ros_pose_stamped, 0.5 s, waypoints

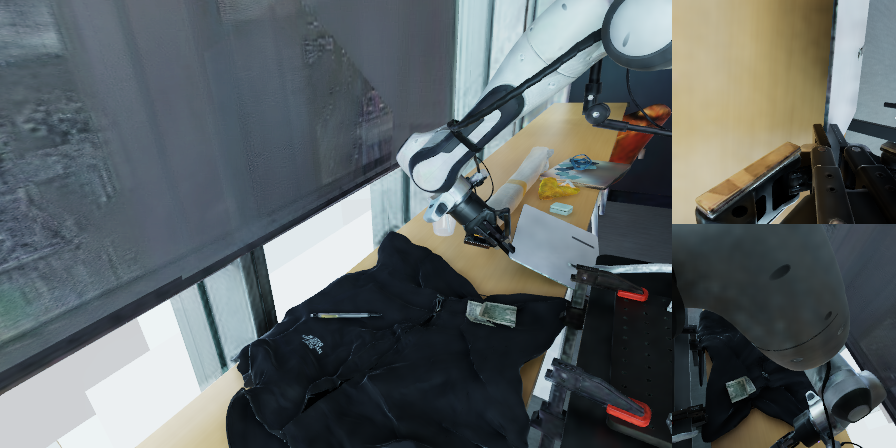R 512 -267 57, -68 -19 -70, -70 -9 71, 7. Camera 328 571 511, 58 -70 -41, -79 -61 -9
pose: {position: {x: 0.5116, y: -0.2670, z: 0.0573}, orientation: {x: 0.707, y: -0.594, z: -0.216, w: 0.319}}
gripper: {position: 0.0067}

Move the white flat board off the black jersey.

pose: {position: {x: 0.5210, y: -0.2665, z: 0.0290}, orientation: {x: 0.719, y: -0.594, z: -0.213, w: 0.290}}
gripper: {position: 0.0000}
